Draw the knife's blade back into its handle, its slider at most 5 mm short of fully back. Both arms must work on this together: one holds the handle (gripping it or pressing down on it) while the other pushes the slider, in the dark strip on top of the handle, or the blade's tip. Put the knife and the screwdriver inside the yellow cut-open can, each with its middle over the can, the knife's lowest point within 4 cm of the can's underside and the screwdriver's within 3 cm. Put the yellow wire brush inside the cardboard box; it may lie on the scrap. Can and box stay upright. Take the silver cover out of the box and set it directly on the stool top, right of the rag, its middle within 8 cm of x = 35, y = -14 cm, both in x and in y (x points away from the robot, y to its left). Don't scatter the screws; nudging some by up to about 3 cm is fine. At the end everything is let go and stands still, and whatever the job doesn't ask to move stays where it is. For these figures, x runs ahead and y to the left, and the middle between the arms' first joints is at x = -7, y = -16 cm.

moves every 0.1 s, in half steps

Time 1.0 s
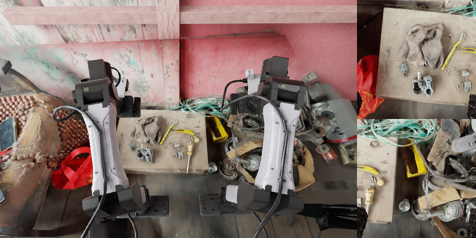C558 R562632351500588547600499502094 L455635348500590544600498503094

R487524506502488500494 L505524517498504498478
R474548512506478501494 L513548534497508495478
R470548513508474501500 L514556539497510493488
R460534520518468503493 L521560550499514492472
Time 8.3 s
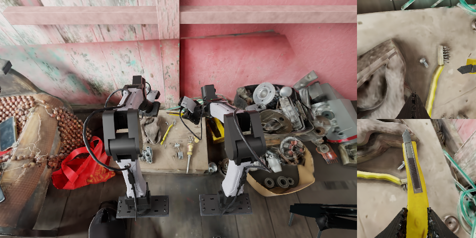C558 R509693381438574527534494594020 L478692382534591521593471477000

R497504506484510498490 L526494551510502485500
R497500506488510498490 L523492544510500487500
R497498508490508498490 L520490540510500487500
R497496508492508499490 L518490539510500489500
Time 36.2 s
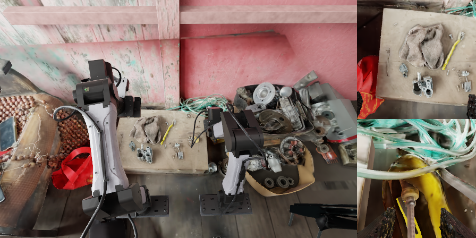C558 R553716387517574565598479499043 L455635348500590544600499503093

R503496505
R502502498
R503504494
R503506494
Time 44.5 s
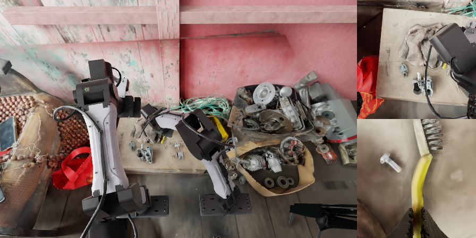C558 R490712370514593534592500462009 L455635348500590544600499503093

R525384484520502517492
R520376489521502520492
R520390491520502517492
R516432490511502510492
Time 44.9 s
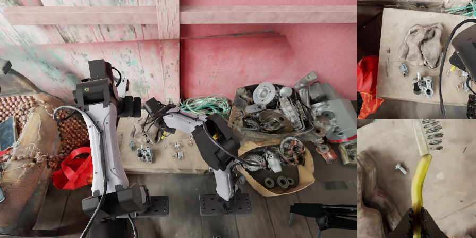C558 R492695369506590543591513461009 L455635348500590544600499503093

R514468486
R514488486
R514492486
R514492486
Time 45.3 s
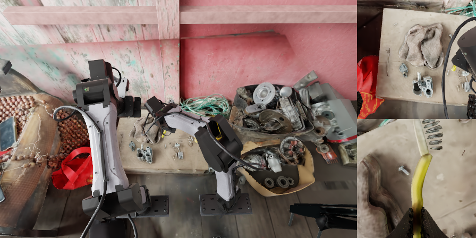C558 R492694369505590544591514461009 L455635348500590544600499503093

R514492486
R510488489
R505484495
R503490496
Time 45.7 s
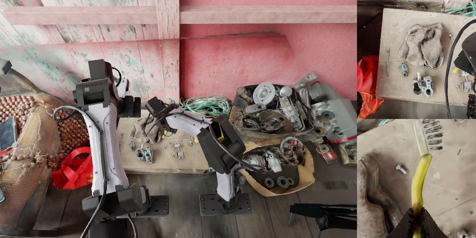C558 R493692368505589545591515462009 L455635348500590544600499503093

R503498496
R505504497
R503504496
R503504496
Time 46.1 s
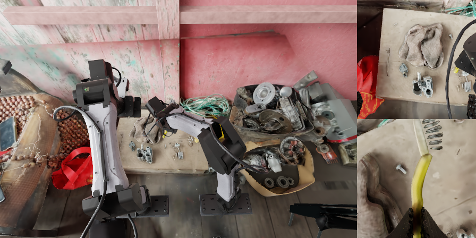C558 R493692368505589545591514462009 L455635348500590544600499503093

hold
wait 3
R528496488500506500492
R556492478500510500492
R567488476502514500492
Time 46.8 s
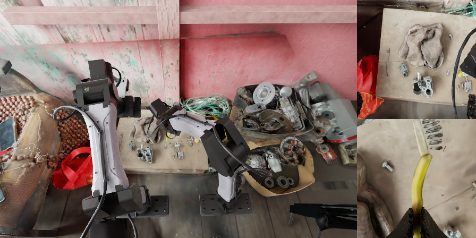C558 R499693365507590543590512459009 L455635348500590544600499503093

R568478478504516503492
R569480476504516503492
R577484472504518501492
R556490480502514500492
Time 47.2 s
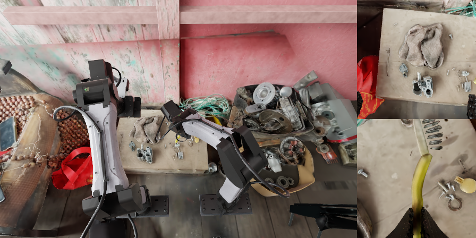C558 R511690360510590543587514452009 L455635348500590544600499503093

R555490482502514500492
R562490479502514500492
R577488472502518498492
R555486482504514501492
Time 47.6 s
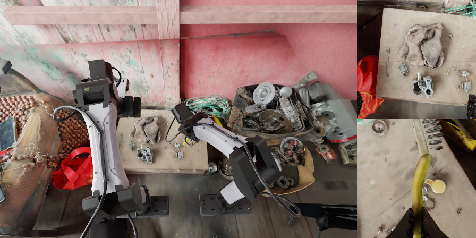C558 R521688356512590542583514446009 L455635348500590544600499503093

R556488480502512500492
R564492478500514498492
R580492468500516498492
R556492476500512498492
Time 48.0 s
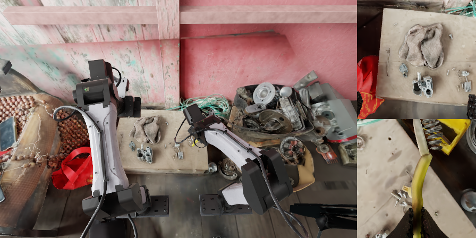C558 R532686352516589542577516438009 L455635348500590544600499503093

R554494476500510498492
R561496475499510496492
R578496468499512496492
R554494476499508496492
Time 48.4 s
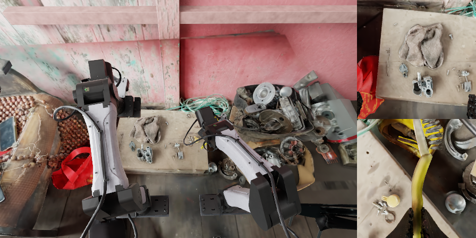C558 R543685348520589541571516431009 L455635348500590544600499503093

R552494476499506496492
R559500473497508495492
R574498465499512494492
R555498474499506496492
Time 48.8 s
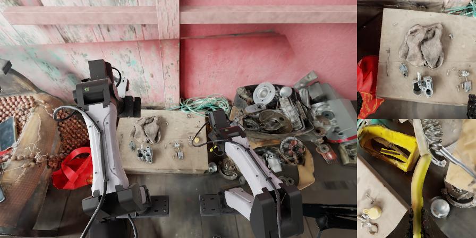C558 R554684343525588540565515426009 L455635348500590544600499503093

R550498476499504494492
R557502474499506494492
R572502467499512494492
R550500478499506496492
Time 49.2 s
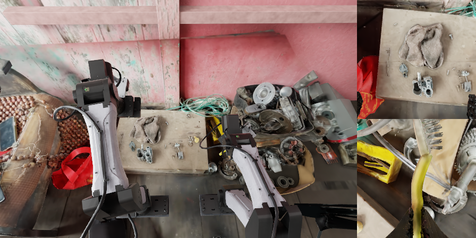C558 R565683337531587538558514420009 L455635348500590544600499503093

R550500479499504494492
R554504476499506492492
R569504470501510492492
R551498484503506492492
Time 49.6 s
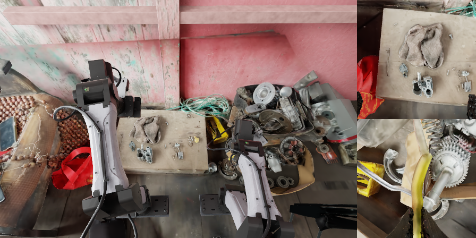C558 R576684331538586534551511415009 L455635348500590544600499503093

R550496490506504491492
R556498491508504489492
R573498485510510487492
R557492499512506490492
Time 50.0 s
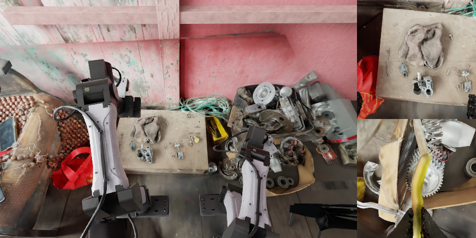C558 R585686324544585529543509410009 L455635348500590544600499503093

R558490505512504488492
R566490504514504486492
R582492497515510482492
R562486506515504484492
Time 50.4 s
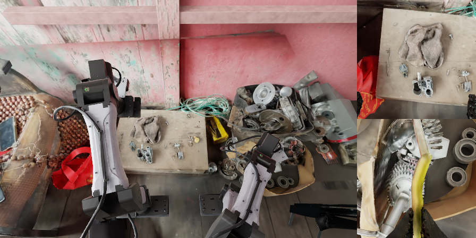C558 R595687318550583525534508406009 L455635348500590544600499503093

R565482510515502482492
R574482508515504480492
R590484496516510478492
R572486505513504482492
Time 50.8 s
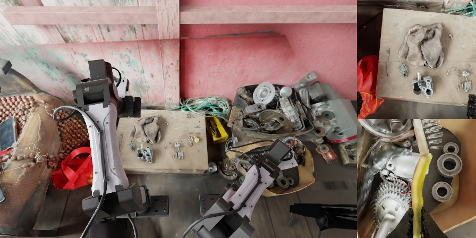C558 R604688314557579523525509404009 L455635348500590544600499503093

R573486510513502482492
R582488507513504480492
R594490497514510478492
R594506495510510485492
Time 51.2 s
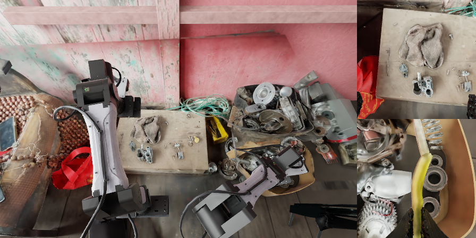C558 R612690310560578519518509402009 L455635348500590544600499503093

R589518500506508491492
R576516508505502493492
R562524516502500498492
R556530519501498504492
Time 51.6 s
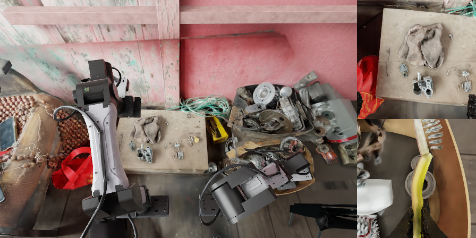C558 R619700305555583511510506401009 L455635348500590544600499503093

R551544520498498512492
R551540522498498512492
R551516526502496502492
R547512526502496500492
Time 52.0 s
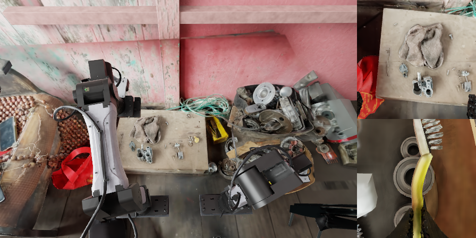C558 R620710304544590505508501400009 L455635348500590544600499503093

R543514525502496500492
R541520525502496502492
R537514522
R537508524505496497492
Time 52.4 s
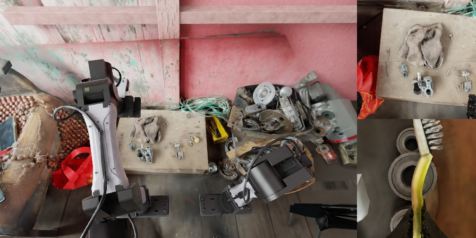C558 R621714304538593502508499400009 L455635348500590544600499503093

R539504524505496497492
R539506524505496497492
R537508524505496497492
R533510521504496499492
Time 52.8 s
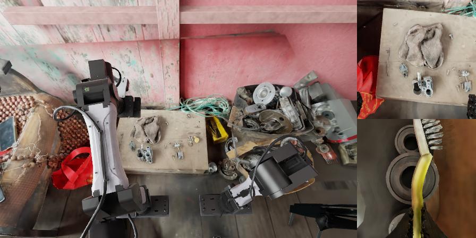C558 R621717304535594501508498400009 L455635348500590544600499503093

R533510521504496499492
R535506522505496497492
R533500521505496495492
R531498521507496493492
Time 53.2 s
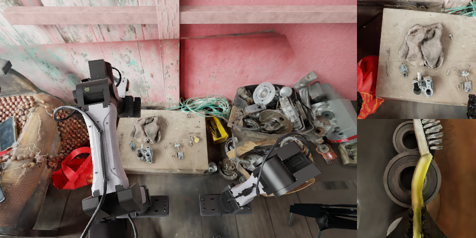C558 R621719305533594500508497400009 L455635348500590544600499503093

R533496521507496493492
R533496521507496493492
R531496521507496493516
R527494518505496493516
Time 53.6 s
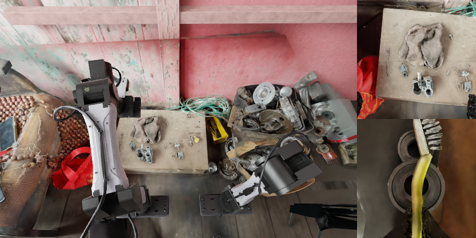C558 R624718306534594501509498400017 L455635348500590544600499503093

R518496513505498495513
R509498507
hold
hold
